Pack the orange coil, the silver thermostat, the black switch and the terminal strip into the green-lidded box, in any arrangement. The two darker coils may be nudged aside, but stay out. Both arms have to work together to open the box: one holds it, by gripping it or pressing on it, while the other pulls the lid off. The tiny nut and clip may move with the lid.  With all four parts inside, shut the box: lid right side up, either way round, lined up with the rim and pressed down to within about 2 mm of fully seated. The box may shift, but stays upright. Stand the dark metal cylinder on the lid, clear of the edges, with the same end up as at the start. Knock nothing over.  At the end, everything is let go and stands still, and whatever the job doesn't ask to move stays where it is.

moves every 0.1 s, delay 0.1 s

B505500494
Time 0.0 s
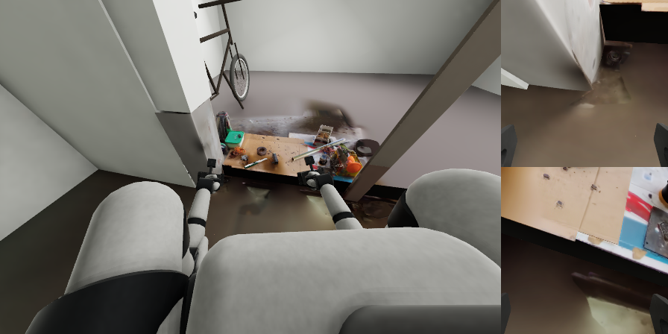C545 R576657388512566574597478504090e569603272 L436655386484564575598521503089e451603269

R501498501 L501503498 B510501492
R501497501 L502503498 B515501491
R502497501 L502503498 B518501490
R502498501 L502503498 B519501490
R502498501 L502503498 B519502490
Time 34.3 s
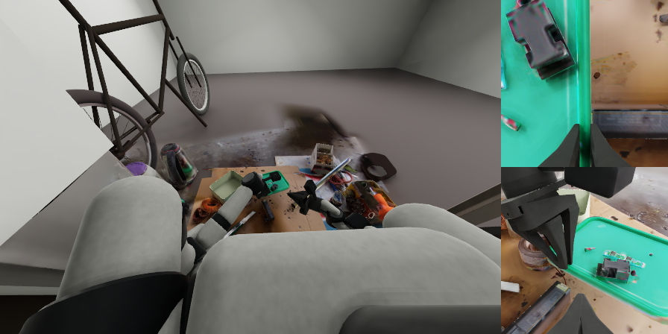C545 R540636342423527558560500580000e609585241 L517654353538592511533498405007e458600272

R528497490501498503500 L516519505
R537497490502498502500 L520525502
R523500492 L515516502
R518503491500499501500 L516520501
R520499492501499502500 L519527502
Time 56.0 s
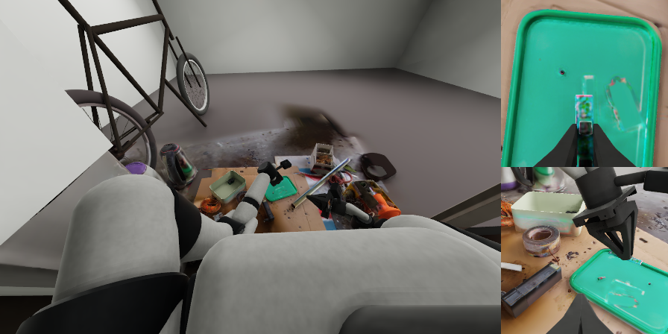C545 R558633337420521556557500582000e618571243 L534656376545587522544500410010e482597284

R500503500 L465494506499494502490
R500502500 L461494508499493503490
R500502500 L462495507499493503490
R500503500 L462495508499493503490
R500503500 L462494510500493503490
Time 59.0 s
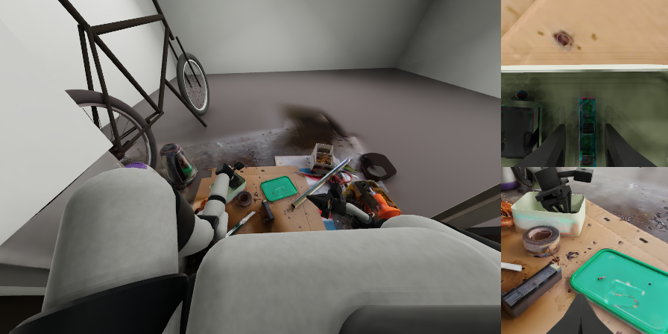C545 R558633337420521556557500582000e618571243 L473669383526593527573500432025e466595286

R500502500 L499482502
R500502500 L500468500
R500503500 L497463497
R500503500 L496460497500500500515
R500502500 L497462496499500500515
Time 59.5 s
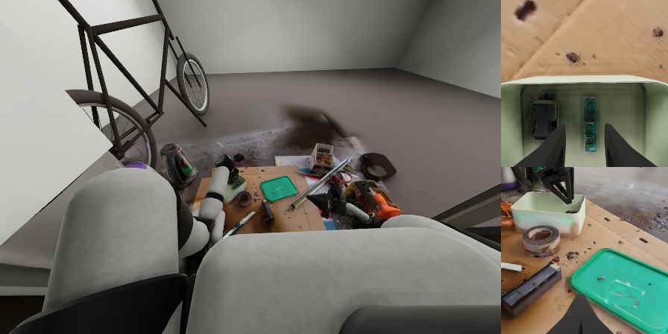C545 R558633337420521556557500582000e618571243 L475651384527592528572500431031e463595285

R500503500 L496470498499500501515
R500503500 L498477500500500501508
R500502500 L498490499
R500503500 L499500497
R500503500 L499505497
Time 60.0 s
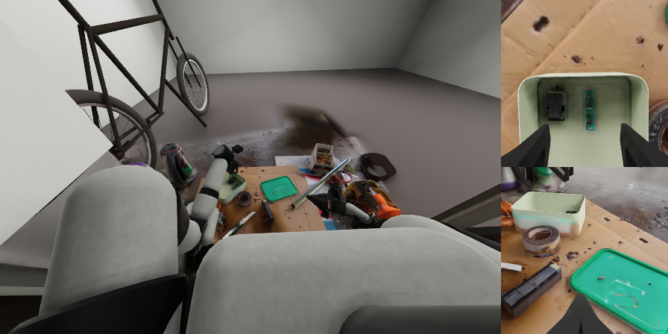C545 R558633337420521556557500582000e618571243 L474640384526592529572501431045e459594285

L499505497
R500502500 L500505497
R500503500 L500505497
R500503500 L500505498
R500502500 L499504499
R500502500 L500503499
R500503500 L500503499
R500503500 L500503500
R500502500 L500503500
R500502500 L500502500
R500503500
R500503500 L500502500
R500502500 L500503500
R500503500 L500503500
R500503500 L500502500
R500502500 L500502500
R500502500 L500503500
R500503500 L500502500
R500503500 L494505495500499501500e497505496
R500503500 L480514481499497505500e489511484
R500502500 L464524461497495510500e480517468
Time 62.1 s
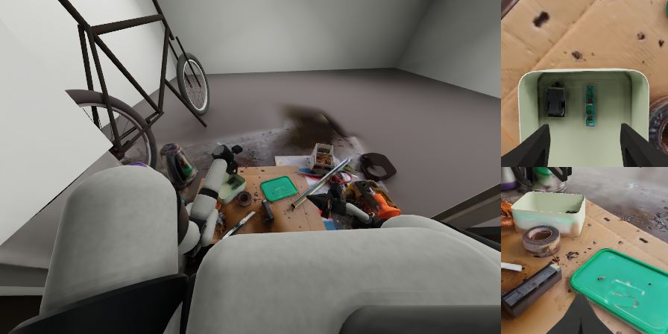C545 R558633337420521556557500582000e618571243 L472640383524593529573502432045e457595282

R500502500 L455532441495495514500e473520454
R500503500 L456531430495495515500e469518444
R500503500 L465525427496497513500e469512443
R500502500 L476518432497499510500e472506447
R500502500 L484512444497500508500e478502457
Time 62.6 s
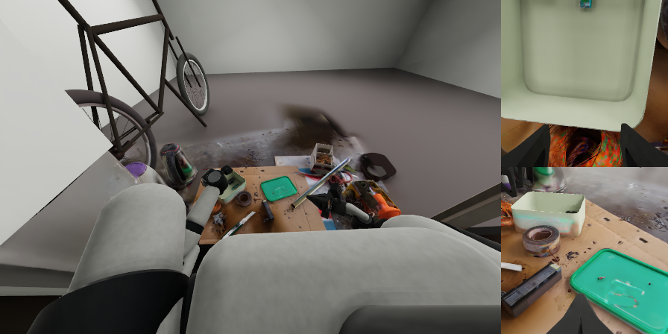C545 R558633337420521556557500582000e618571243 L454650351500597525576516437045e445600261

R500503500 L492509464498500505500e487501474
R500503500 L497505485e495502489
R500502500 L499503496
R500502500
R500503500 L500502500
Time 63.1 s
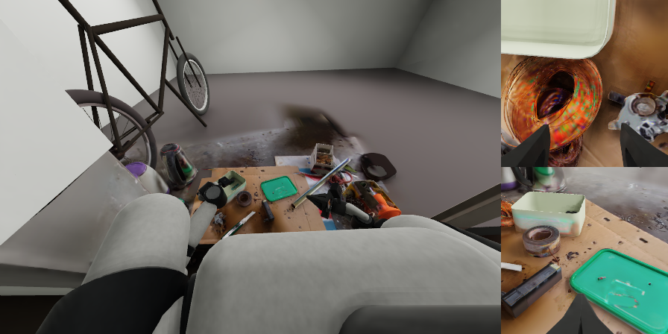C545 R558633337420521556557500582000e618571243 L452652342496597522575518436045e441601251

R500503500 L500503500
R500503500 L500503500
R500502500 L500503500
R500502500 L499502500
R500503500 L500502500
R500503500 L500502500
R500502500 L499502501
R500502500 L500503501
R500503500 L500503500
R500503500 L500503500
R500502500 L500509501499497500500
R500502500 L500514503500493500500
R500503500 L501523505500487499500
R500503500 L503528508500483499500
R500502500 L502531509500482499500
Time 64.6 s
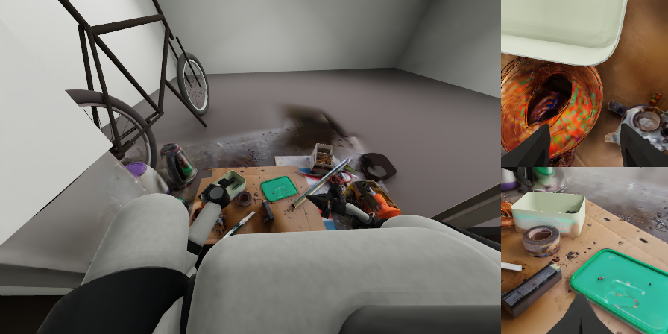C545 R558633337420521556557500582000e618571243 L452658342493598521582518446045e447603253

R500503500 L502528511501483499500e553517511
R500503500 L504523509501488499500e546513509
R500502500 L507522505500493498500
R500502500 L505517502499498498500
R500503500 L500511502
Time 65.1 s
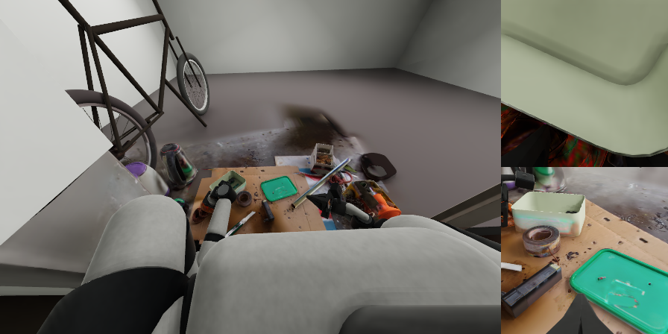C545 R558633337420521556557500582000e618571243 L451670346488597520593518467045e466609258

R500503500 L502507501500500499460e509504500
R500502500 L500504501500500500460e508504500
R500502500 L502504500500500500468
R500503500 L502504500500501499472
R500503500 L501504500500501499472
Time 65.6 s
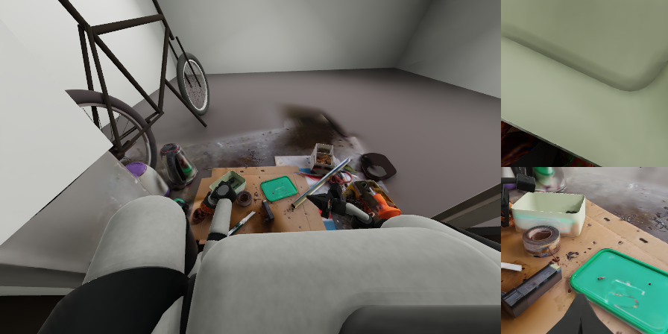C545 R558633337420521556557500582000e618571243 L451670346488597520593518467028e469609258

R500502500 L500504500500501500472
R500502500 L500499499
R500503500 L500494500
R500503500 L501484500503500499490
R500502500 L500475502506501498490
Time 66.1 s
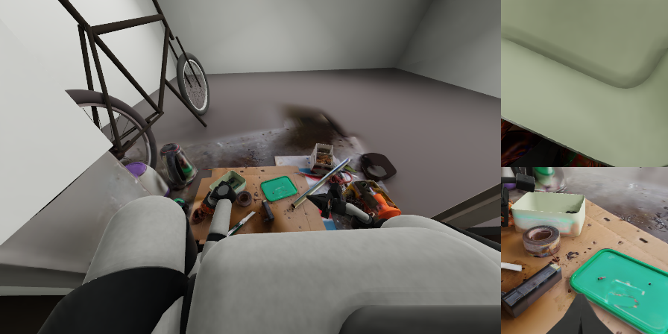C545 R558633337420521556557500582000e618571243 L452669346489597520592517466028e468609257

R500502500 L500469502510502496490
R500503500 L500471499512502495490e507508474
R500503500 L501480498510501495490e513508478
R500502500 L502488498507501497490
R500502500 L503494500503501498490
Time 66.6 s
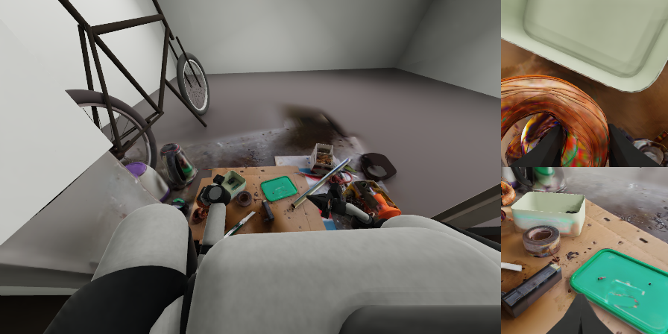C545 R558633337420521556557500582000e618571243 L452655346496593537592518466028e468610248

R500503500 L500498501
R500503500
R500503500
R500503500
R500502500
R500502500
R500503500
R500503500 L500502501
R500502500 L500502501
R500502500 L500502501
R500503500 L500502501
R500503500 L500502501
R500502500 L502501506501497500490
R500502500 L505500510501493499490
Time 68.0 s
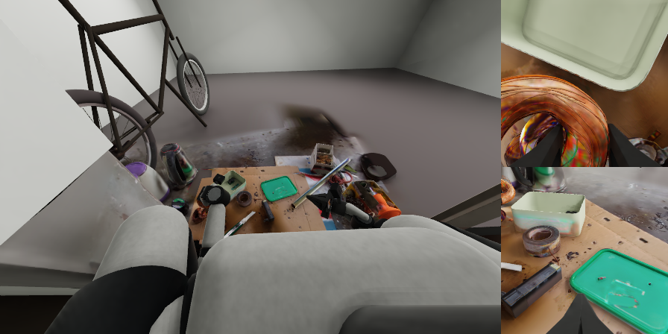C545 R558633337420521556557500582000e618571243 L452654346497593538593517466028e470611248

R500503500 L509496519501486498490
R500503500 L512494525502483497490
R500502500 L515492531503482496490e543494539
R500502500e500502500 L510496519502489498490e526496524
R500503500e500503500 L505499507500496499490e503500510
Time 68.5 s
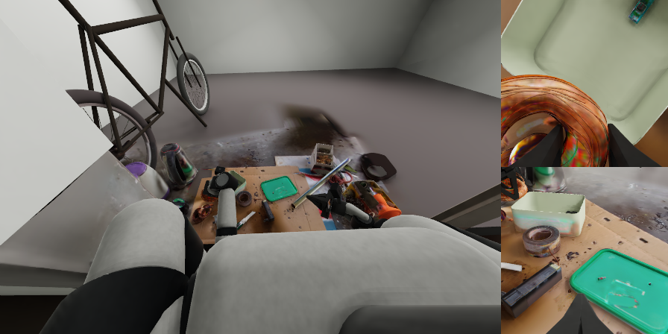C545 R558633337420521556557500582000e618571243 L456651357492592539598513489028e481608261

R500503500 L504501510500491499490
R500502500 L510502523501484498490
R500502500 L521500534502482495490
R500503500 L523500537503483494490
R500503500 L521500537503483495490
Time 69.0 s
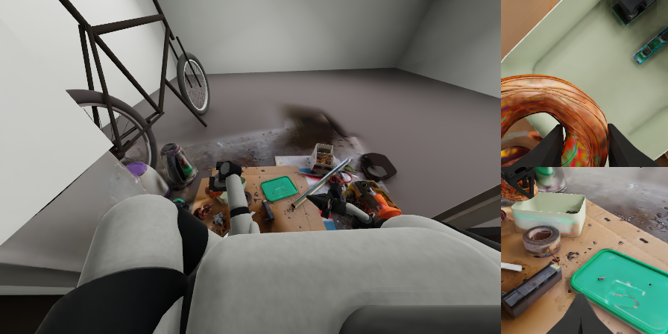C545 R558633337420521556557500582000e618571243 L458652367484592536598511516028e495600276

R500502500 L521506532503485496490
R500503500 L521509530503488496490
R500503500 L514520519502493497490e497488519
R500502500 L507527512e485503508
R500502500 L497531503
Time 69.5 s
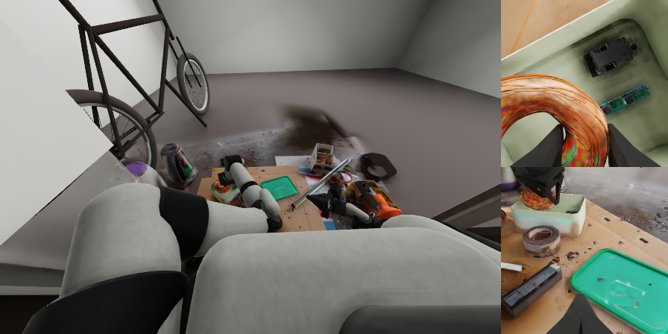C545 R558633337420521556557500582000e618571243 L466659378484592536594503534028e504587290

R500503500 L494530499
R500503500 L498518502
R500502500 L500508505e487510499
R500502500 L500505503501500501515e490510497
R500503500 L497505499499500502515
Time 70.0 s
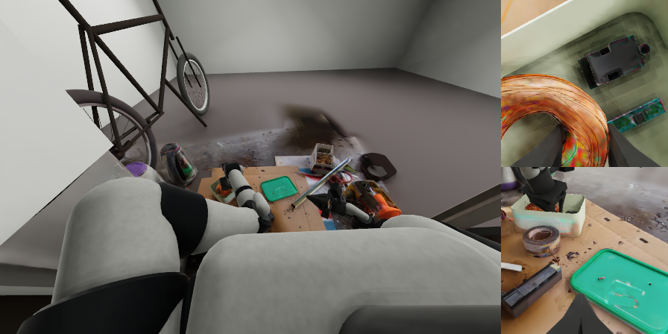C545 R558633337420521556557500582000e618571243 L465667379483591537594504534028e498588291

R500503500 L498506495498500501514
R500502500 L500504497
R500503500 L500504498
R500503500 L500504498
R500502500 L500505498
R500502500 L500494498
R500503500 L501484499
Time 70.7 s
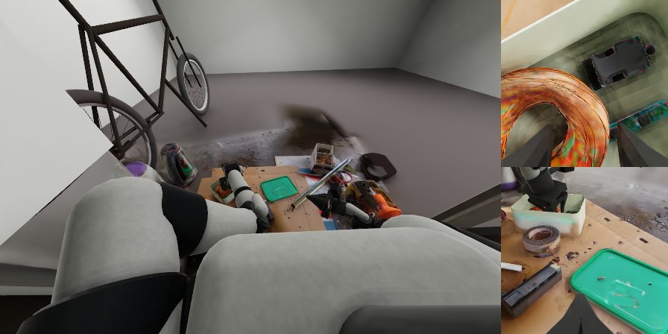C545 R558633337420521556557500582000e618571243 L464667378482592535594505534041e497589291

R500503500 L501469501501502500508
R500502500 L505462500500504499508e494516488
R500502500 L502461499500510499531e478522487
R500503500 L495465497500515501528
R500503500 L492477494499513501530
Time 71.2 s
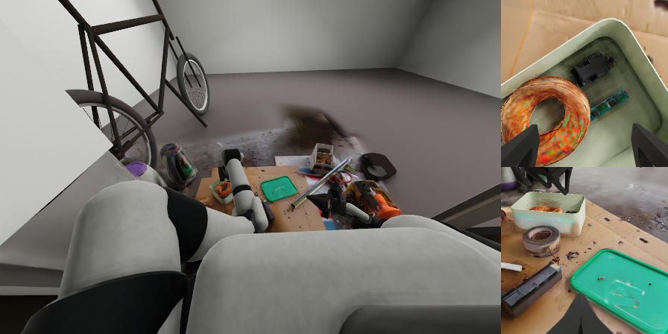C545 R558633337420521556557500582000e618571243 L467647380487591539597504523066e495593287

R500502500 L493484497499510502516
R500502500 L497490502501505501509
R500503500 L500495504
R500503500 L502501502
R500502500 L502502502
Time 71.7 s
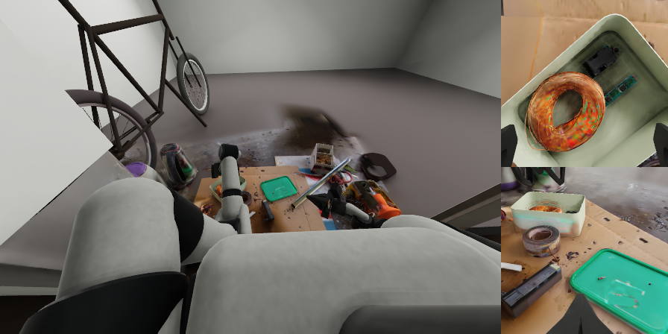C545 R558633337420521556557500582000e618571243 L464642377489592538599506512088e484598284

R500502500 L502502502
R500503500 L502501502
R500503500 L502501501
R500502500 L501501501
R500502500 L501502501
R500503500 L501502501
R500503500 L500502500
R500502500 L500502500
R500503500 L500502501
R500503500 L498505490
R500502500 L495507479
R500502500 L493513466
R500503500 L490519458497500500500
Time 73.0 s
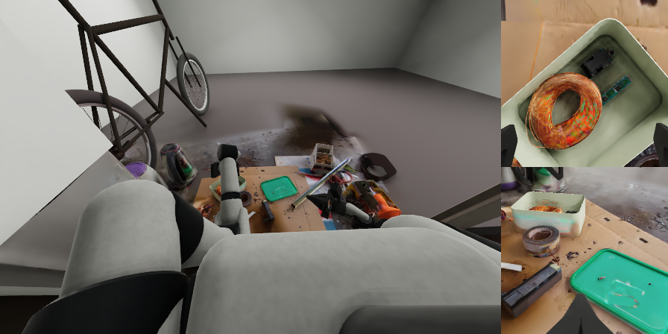C545 R558633337420521556557500582000e618571243 L464639375490590542599505512088e483600281

R500503500 L491519457
L494512473e511511479
L494510472497502501500e512509480
L498508469498504499500
L496509469499504500500
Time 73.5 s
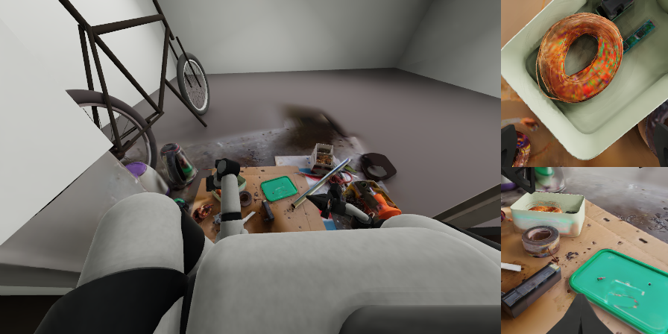C545 R557633337420521556557500582000e618572243 L463644358494591541600503508088e482607266

L488514466497507502500e482512469
L492513465496512500500e475511467
L492513465496516501500
L491512468496518501500
L492512469496519501500
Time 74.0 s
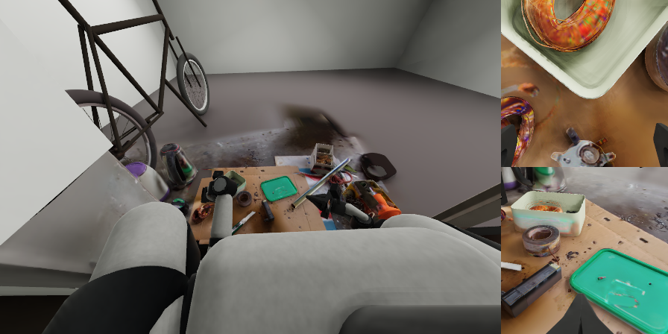C545 R557633337419521556557500582000e618572243 L459649344501593537600503491088e473610252

L493511472496518501500e490504468
L493509479497511501500e504504477
L497509483498508500500
L498510485498508499500
L496510484498508500500
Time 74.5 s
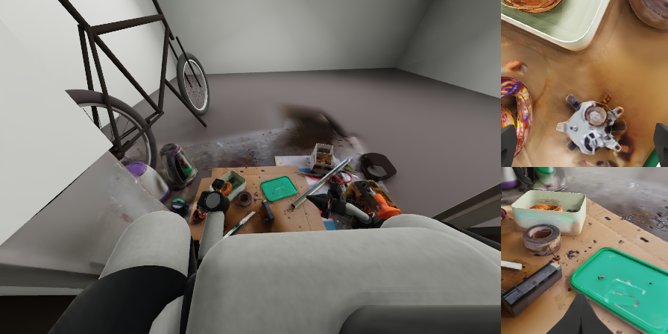C545 R558633337419521555557500582000e618571243 L457652335509594533594502467088e467611240

L497509486498507500500
L498508488498506500500
L498507492499503501500
R500502500 L498506493499503501500
R500502500 L498507492499505500500
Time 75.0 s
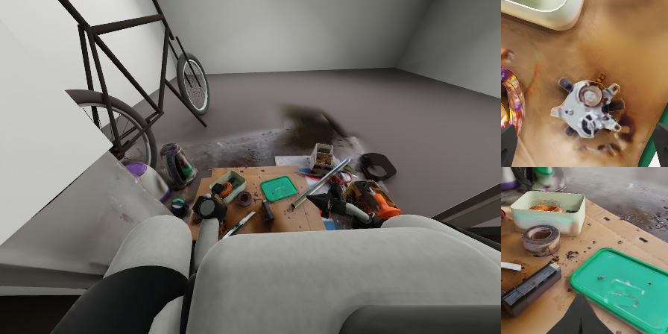C545 R558633337420521556557500582000e618571243 L457654330513595530591501459088e465610235

R500503500 L496507491499505500500
R500503500 L498508490498504500500
R500503500 L500506493499503500500e490500495
R500503500 L499505496e491500497
R500503500 L496504497
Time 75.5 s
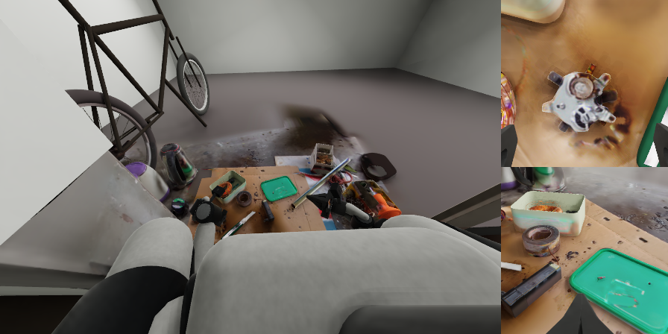C545 R558633337420521556557500582000e618571243 L457655328516595528588499452088e462609232

R500503500 L496504498
R500503500 L497504498
R500503500 L498505498
R500503500 L498504498
R500503500 L499504498
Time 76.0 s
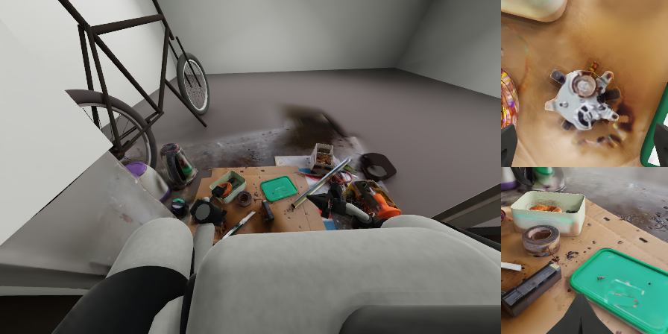C545 R558633337420521556557500582000e618571243 L456655328515595528588500452088e461609231

R500502500 L499503499
R500502500 L499503500
R500503500 L499503500
R500503500 L500503500
R500503500 L501503500
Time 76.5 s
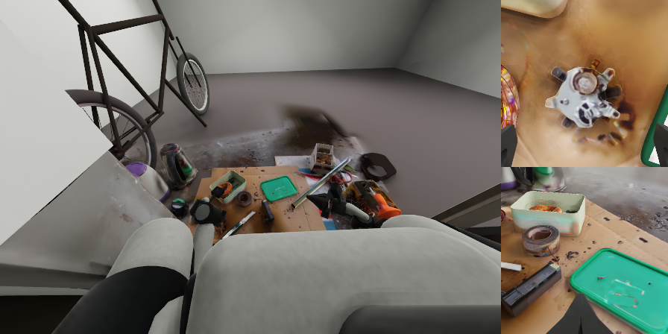C545 R558633337420521556557500582000e618571243 L456655327515595528588500452088e462609231

R500503500 L501503500
R500503500 L501503500
R500503499 L501503500
R500503500 L500503500
R500503500 L500503500
R500502500 L501503500
R500502500 L501507502
R500503500 L501512503500502500500
R500503500 L504521505499504500500
R500503500 L504526507500506500500
R500502500 L504527508500506500500
R500502500 L503525509501505500500
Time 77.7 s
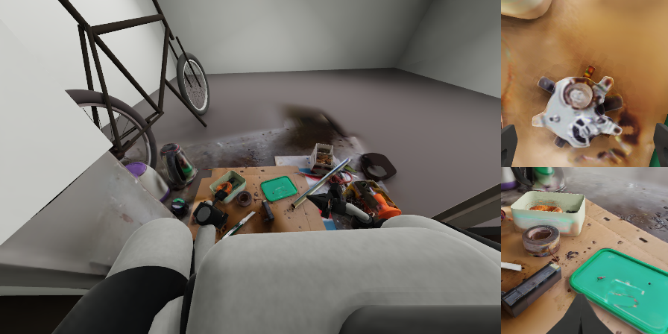C545 R558633337420521556557500582000e618571243 L457663328516595526585500447088e463610232

R500503500 L503521509501503500500
R500503500 L502516508
R500503500 L501509507
R500503500 L501506506
R500503500 L500503505500501500460
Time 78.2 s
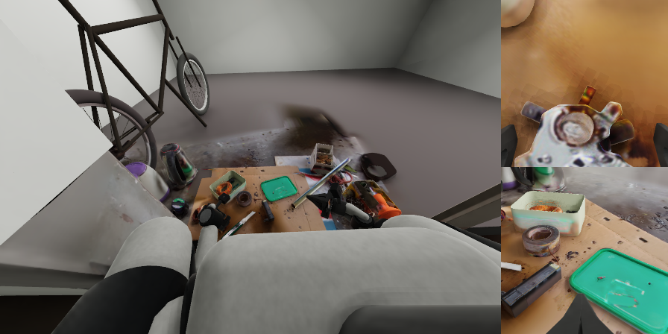C545 R558633337420521556557500582000e618571243 L459671330517595526583500445088e466610234

R500503500 L500502504500501500460
R500502500 L500501504501501500460
R500502500 L500501502501501500460
R500503500 L500502502500501500460
R500503500 L499502502500501500460
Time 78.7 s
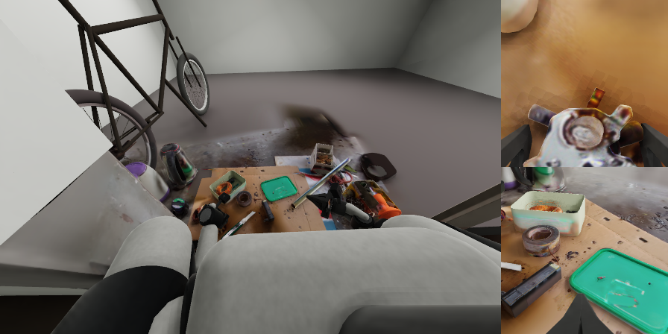C545 R558633337420521556557500582000e618571243 L459672331517595526583500444069e466610234

R500503500 L499495502
R500503500 L500489502
R500503500 L500476506
R500503500 L500467509
R500503500 L502469512
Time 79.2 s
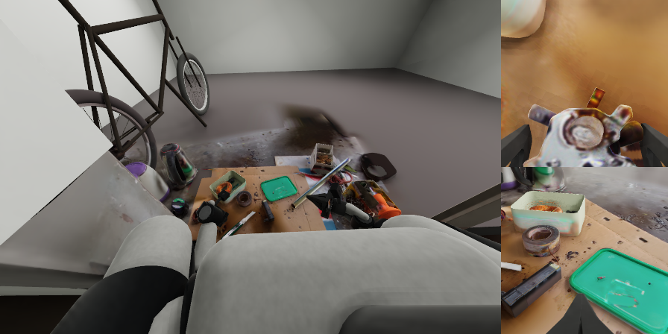C545 R558633337420521556557500582000e618571243 L459665332518595525583499444069e464610235

R500502500 L500477511
R500502500 L501490505e485499508
R500503500 L500498502e489500503
R500503500
R500503500 L500502500
